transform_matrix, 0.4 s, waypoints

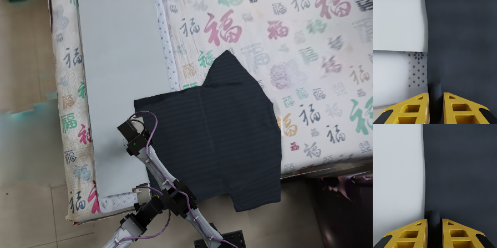R 525 -31 26, 33 3 -94, 3 -100 -2, 9. L 244 -38 37, 37 -22 -90, 3 -97 25, 9. Camera 285 -187 1200, 21 -5 -98, -20 -98 1
right matrix: 0.942 0.033 0.335 0.525 0.025 -0.999 0.028 -0.031 0.335 -0.018 -0.942 0.026; gripper: 0.009
left matrix: 0.927 0.026 0.375 0.244 0.115 -0.969 -0.218 -0.038 0.358 0.245 -0.901 0.037; gripper: 0.009

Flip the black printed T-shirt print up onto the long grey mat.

right matrix: 0.942 -0.027 0.334 0.550 -0.159 -0.912 0.377 -0.008 0.294 -0.409 -0.864 0.049; gripper: 0.000
left matrix: 0.928 -0.007 0.371 0.270 -0.004 -1.000 -0.008 0.006 0.371 0.006 -0.928 0.055; gripper: 0.000
